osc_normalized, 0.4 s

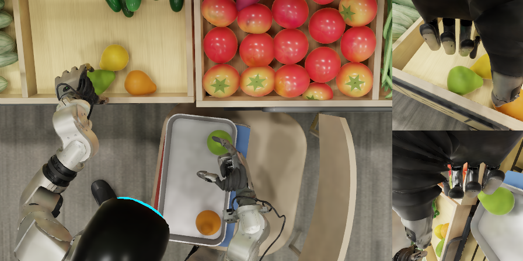R 205 -46 351, -14 97 -18, -90 -5 43, 68, tips -16 -67 142, -15 -155 136, 5 -90 98, 16 -92 90, 31 -98 80. L 245 246 325, -5 -35 -94, 58 75 -31, 68, tips -24 66 139, -23 152 133, -3 95 93, 11 99 86, 25 101 78. Camera 359 -71 1457, -10 7 -99, 39 -92 -10

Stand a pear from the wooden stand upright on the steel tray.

[0.006, 0.016, 0.005, 0.009, -0.021, -0.001, -0.84, 0.000, 0.000, 0.000, 0.000, 0.000, 0.000, 0.000, 0.000, 0.000, 0.000, 0.000, 0.000, 0.000, 0.000, 0.000, 0.009, 0.066, 0.000, -0.021, 0.013, 0.092, -0.96, 0.000, 0.000, 0.000, 0.000, 0.000, 0.000, 0.000, 0.000, 0.000, 0.000, 0.000, 0.000, 0.000, 0.000, 0.000]
